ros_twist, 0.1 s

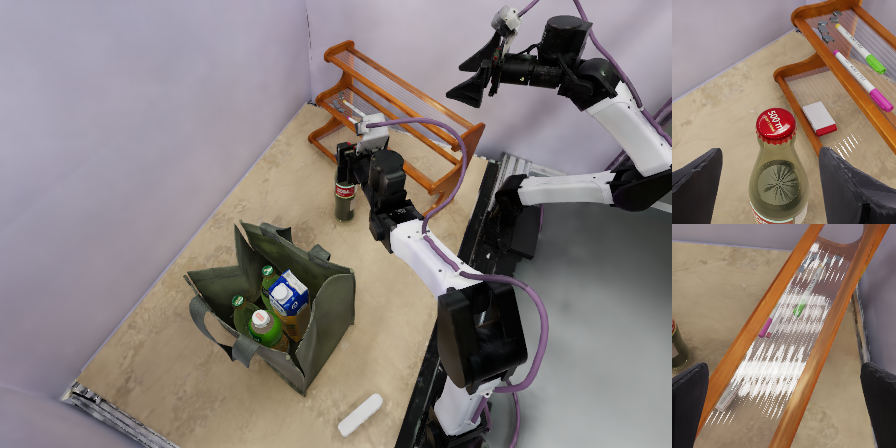R 244 -328 398, 99 -2 -17, 0 -99 11, 90. L 403 -107 296, 70 -72 -4, -72 -70 1, 58. Camera 177 438 874, 25 -50 -83, -90 -44 0

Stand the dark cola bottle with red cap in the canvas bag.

right_twist: {linear: {x: 0.000, y: 0.000, z: 0.000}, angular: {x: 0.00, y: 0.00, z: 0.00}}
right_gripper: {position: 0.090}
left_twist: {linear: {x: 0.013, y: -0.019, z: -0.025}, angular: {x: -0.03, y: -0.05, z: -0.02}}
left_gripper: {position: 0.058}
